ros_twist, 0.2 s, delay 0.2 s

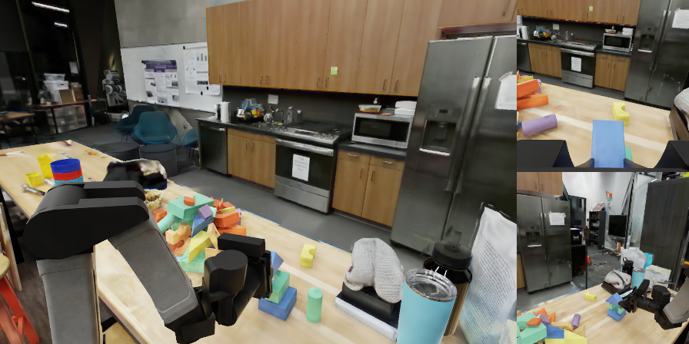R 366 -151 116, 100 6 -5, 7 -99 9, 28. Camera -136 -382 556, 85 42 -33, 45 -89 1

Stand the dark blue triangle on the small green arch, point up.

twist: {linear: {x: 0.004, y: -0.019, z: -0.012}, angular: {x: 0.15, y: 0.00, z: -0.07}}
gripper: {position: 0.021}
